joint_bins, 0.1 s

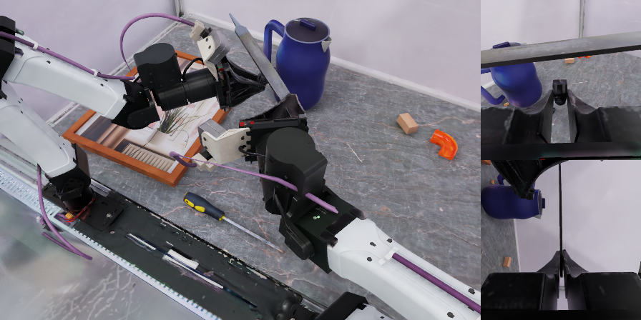R joints 68 51 32 19 33 -91, 225 -70 301, 82 58 0, -1 1 100, 4. L joints -40 77 31 51 3 5, 319 34 232, 73 -67 10, -67 -74 -8, 19. Camera -205 -227 716, 54 31 -78, 50 -87 0

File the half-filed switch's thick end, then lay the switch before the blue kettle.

128 128 128 128 128 128 0 127 130 127 134 126 126 0
